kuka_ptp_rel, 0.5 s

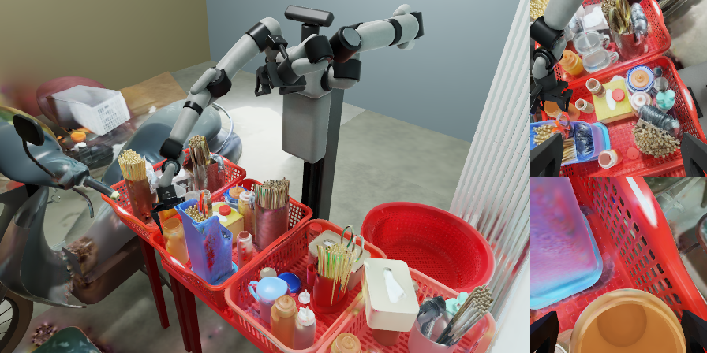R joints -60 6 -78 -31 49 7 -39, 600 -29 147, 28 57 -77, 90 -44 0, 75. L joints -119 67 -95 -89 65 -11 -87, 356 151 578, -7 -69 -72, -95 27 -16, 73. Camera 1093 812 983, -61 -56 -56, -68 74 0

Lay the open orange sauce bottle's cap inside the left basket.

R: PTP_REL {A1 -9.47, A2 7.92, A3 -4.16, A4 -14.50, A5 8.68, A6 6.76, A7 1.88}
R: GRIP(75.0)
L: GRIP(74.0)
